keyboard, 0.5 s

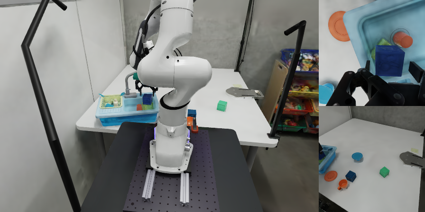R -77 581 1141, 1 100 1, -99 1 16, 79. Camera 725, 0 50 87, 100 0 0

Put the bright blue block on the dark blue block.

> f7 s3 x41
